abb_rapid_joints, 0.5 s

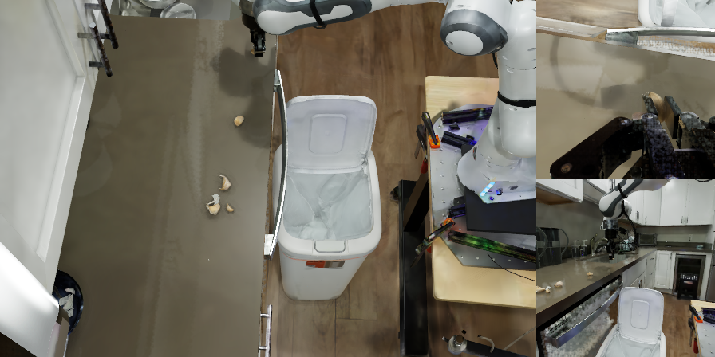R joints -9 20 -10 -98 5 118 -30, 620 -192 74, -1 1 -100, -18 98 1, 16. Camera 525 849 1403, 3 -45 -89, -100 -8 1
MoveAbsJ [-8.6,20.2,-10.0,-98.1,4.8,117.6,-30.4], vmax, fine, tool0;
g_MoveTo 15.5;

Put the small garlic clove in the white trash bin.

MoveAbsJ [-5.6,4.2,-9.9,-120.6,1.6,124.6,-26.1], vmax, fine, tool0;
g_MoveTo 0.2;
